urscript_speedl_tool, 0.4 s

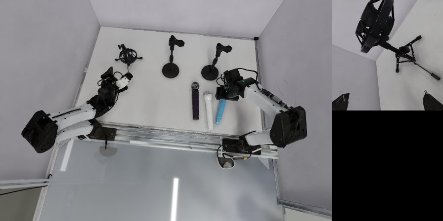R 332 902 431, -5 96 27, -100 -6 3, 73. L -253 821 518, 7 22 97, 51 83 -23, 91. Camera 986, 1 94 35, 100 -1 0

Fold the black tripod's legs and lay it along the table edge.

speedl(in_tool([0.021, 0.141, -0.006, 0.01, 0.32, -0.21]), a=5) # right
rq_move(83) # right
speedl(in_tool([0.098, 0.005, 0.007, 0.14, 0.09, 0.81]), a=5) # left
rq_move(19) # left
